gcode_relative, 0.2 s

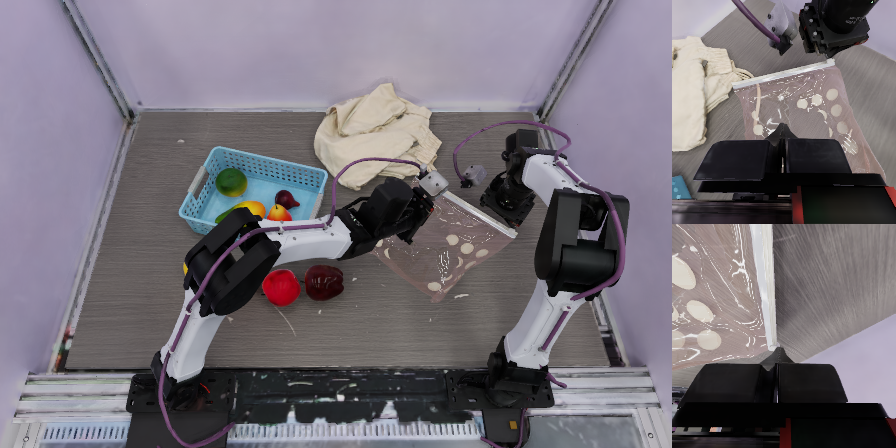R 357 -394 52, 18 -7 -98, 77 -61 18, 0. L 338 -178 102, 52 -73 -45, -82 -58 -1, 0. Camera -181 16 943, 52 -1 -86, -1 -100 0

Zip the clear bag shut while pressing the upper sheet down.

T1 G91 G1 X-0.4 Y-0.1 Z0.0 A-0.1 B0.0 C0.0 S0.0
T2 G91 G1 X0.0 Y0.0 Z0.0 A0.1 B0.0 C-0.3 S0.0
